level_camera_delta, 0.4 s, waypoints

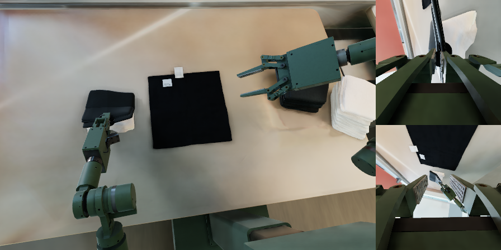R 217 493 285, -72 70 4, 17 22 -96, 49. L -201 695 241, -10 61 78, 7 79 -61, 9. Camera 774, 11 95 31, 99 -12 0

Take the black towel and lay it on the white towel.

R500500500500500500501 L501510494503499500491
